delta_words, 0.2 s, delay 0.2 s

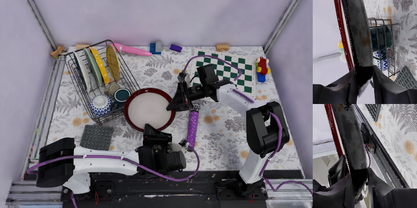R 64 810 452, -93 35 -10, 35 94 5, 17. L -18 807 358, 5 36 93, -1 93 -36, 18. Camera 979, 1 87 50, 100 -1 0

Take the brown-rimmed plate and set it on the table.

R down 1 away 1 tipaway 0 close 17 L right 1 up 1 tipaway 0 open 38
